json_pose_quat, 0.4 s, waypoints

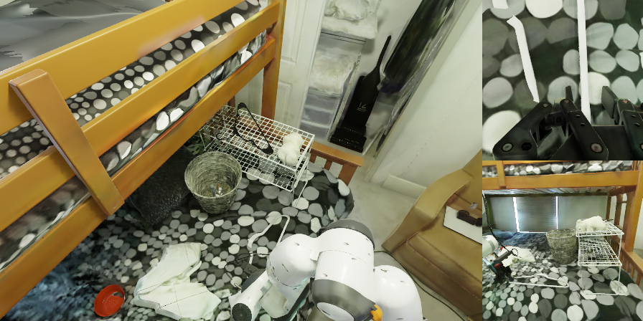R 326 245 25, 42 -37 -83, -70 -71 -4, 40. Camera 21 418 1213, 65 -19 -74, -28 -96 0
{"arm": {"position": [0.326, 0.245, 0.025], "rotation": [0.093, 0.883, -0.369, 0.276], "gripper": 0.040}}

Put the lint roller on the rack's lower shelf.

{"arm": {"position": [0.325, 0.256, 0.084], "rotation": [0.094, 0.885, -0.364, 0.275]}}
